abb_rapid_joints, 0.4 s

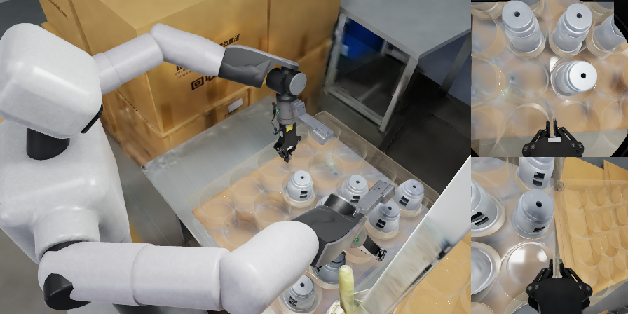R joints 108 29 -140 -72 118 34 -21, 633 -269 149, 53 -16 -83, 31 -88 37, 12. L joints -93 18 111 -53 -47 44 -61, 562 96 141, 2 -21 -98, -95 -32 5, 7. Camera 167 -542 1045, 21 59 -78, 94 -34 0
T_ROB_R: MoveAbsJ [107.7,29.2,-139.6,-72.3,118.0,33.6,-21.2], vmax, fine, tool0;
T_ROB_R: g_MoveTo 12.3;
T_ROB_L: MoveAbsJ [-93.4,18.3,111.0,-52.8,-47.3,43.7,-60.7], vmax, fine, tool0;
T_ROB_L: g_MoveTo 7.1;

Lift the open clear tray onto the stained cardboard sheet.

T_ROB_R: MoveAbsJ [103.0,31.8,-133.6,-71.2,112.6,35.5,-22.8], vmax, fine, tool0;
T_ROB_R: g_MoveTo 0.0;
T_ROB_L: MoveAbsJ [-91.6,16.9,110.9,-50.9,-47.4,43.1,-59.7], vmax, fine, tool0;
T_ROB_L: g_MoveTo 0.0;
